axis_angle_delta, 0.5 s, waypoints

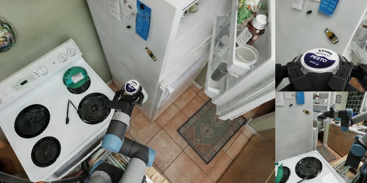R 400 215 422, 96 24 -16, 28 -91 31, 71. Camera 139 33 1099, 34 20 -92, 50 -86 0

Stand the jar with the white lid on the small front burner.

position: -9.7 15.0 -9.8; rotation: -0.24 0.36 0.90 34.9; gripper: 3.1
